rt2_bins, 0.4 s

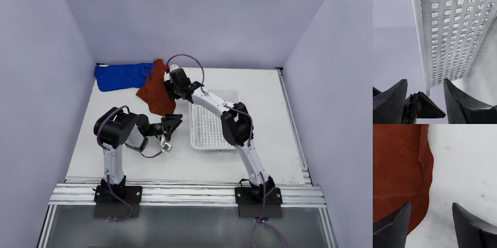R 497 75 75, 64 35 -68, 47 -88 -1, 54. L 325 44 99, 16 -99 -4, 0 4 -100, 46. Camera -136 27 961, 45 -1 -89, 1 -100 2

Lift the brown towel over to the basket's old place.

0 128 127 127 128 129 129 95 128 128 128 128 128 128 124
